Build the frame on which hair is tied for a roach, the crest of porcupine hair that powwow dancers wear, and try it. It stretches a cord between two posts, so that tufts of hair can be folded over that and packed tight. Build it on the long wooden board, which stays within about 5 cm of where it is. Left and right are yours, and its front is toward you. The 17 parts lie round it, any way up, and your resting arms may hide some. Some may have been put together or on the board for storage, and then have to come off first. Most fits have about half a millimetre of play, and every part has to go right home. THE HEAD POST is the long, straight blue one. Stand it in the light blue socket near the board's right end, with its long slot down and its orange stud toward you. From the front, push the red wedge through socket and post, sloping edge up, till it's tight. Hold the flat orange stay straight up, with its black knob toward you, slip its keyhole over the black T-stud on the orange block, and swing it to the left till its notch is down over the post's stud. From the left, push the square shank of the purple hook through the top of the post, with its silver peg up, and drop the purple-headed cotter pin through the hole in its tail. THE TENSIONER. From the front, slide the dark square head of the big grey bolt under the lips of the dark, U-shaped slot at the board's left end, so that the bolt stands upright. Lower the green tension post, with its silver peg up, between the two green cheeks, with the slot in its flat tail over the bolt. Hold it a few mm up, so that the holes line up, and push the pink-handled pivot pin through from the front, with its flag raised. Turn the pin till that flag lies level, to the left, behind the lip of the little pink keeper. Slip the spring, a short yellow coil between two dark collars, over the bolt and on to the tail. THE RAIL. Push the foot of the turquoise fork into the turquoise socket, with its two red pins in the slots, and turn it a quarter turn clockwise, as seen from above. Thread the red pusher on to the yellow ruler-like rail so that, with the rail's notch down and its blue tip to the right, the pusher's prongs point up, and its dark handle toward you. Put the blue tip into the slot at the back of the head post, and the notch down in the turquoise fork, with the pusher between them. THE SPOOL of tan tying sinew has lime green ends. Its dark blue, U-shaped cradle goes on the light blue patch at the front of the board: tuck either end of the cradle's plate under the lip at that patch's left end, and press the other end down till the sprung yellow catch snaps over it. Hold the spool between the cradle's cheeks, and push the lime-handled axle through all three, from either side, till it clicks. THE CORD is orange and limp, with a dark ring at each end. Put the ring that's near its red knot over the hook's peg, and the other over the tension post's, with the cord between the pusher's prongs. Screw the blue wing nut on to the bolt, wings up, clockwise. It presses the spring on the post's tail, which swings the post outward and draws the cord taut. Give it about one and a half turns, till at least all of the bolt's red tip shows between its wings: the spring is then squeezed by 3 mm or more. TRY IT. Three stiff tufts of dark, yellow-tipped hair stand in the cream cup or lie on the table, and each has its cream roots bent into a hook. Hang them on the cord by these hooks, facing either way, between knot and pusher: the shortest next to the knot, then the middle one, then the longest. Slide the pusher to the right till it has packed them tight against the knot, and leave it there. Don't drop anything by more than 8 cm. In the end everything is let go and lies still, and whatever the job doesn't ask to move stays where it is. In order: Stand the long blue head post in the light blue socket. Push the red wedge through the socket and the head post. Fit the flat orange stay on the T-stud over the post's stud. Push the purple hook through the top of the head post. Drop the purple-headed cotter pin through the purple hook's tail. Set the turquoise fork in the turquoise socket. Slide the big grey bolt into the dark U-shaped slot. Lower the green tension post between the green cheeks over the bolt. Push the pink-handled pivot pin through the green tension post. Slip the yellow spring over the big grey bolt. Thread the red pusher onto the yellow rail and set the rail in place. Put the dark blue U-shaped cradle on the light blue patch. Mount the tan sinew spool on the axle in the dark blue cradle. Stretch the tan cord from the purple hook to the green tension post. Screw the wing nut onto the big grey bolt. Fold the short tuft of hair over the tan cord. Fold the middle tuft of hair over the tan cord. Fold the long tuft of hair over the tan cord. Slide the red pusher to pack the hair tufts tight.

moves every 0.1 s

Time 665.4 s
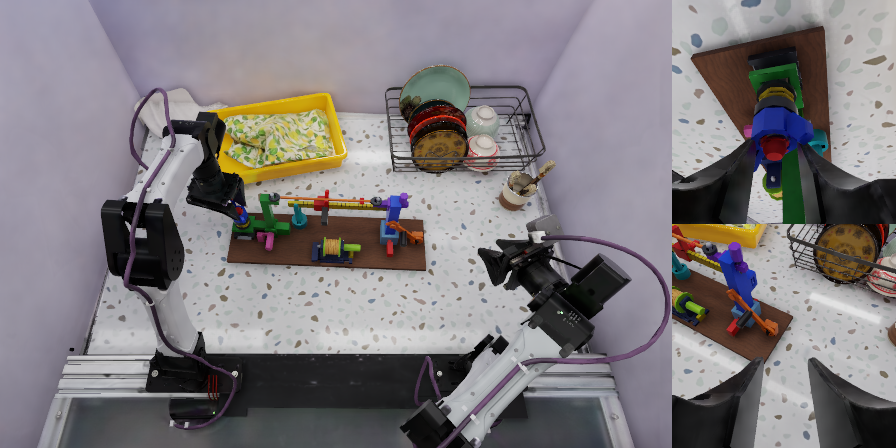C562 R575682337459522589591498542036 L446716376501600499526501597034

L500505501499529500490
L500505501500542500490
L499505502500550500490
L499505502500554501490
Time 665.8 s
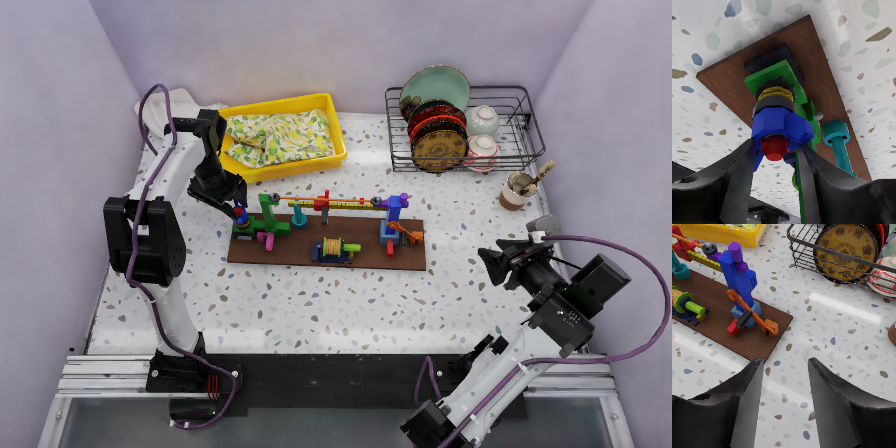C562 R575682337459522589591498542036 L446716376502600500554499584034

L499505502500557501490
L499505502499558502490
L498504501499558502490
L498504501499558502490
